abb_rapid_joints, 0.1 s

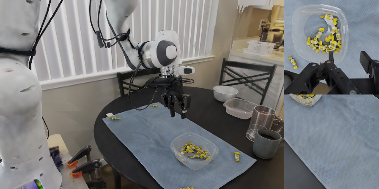R joints 9 17 -7 -129 -22 145 11, 550 -25 166, 4 -25 -97, -16 95 -25, 50. Camera 25 -525 572, 52 76 -40, 83 -56 0
MoveAbsJ [8.5,16.7,-7.3,-128.6,-21.9,145.5,11.2], vmax, fine, tool0;
g_MoveTo 50.4;

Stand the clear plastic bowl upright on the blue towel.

Stop;
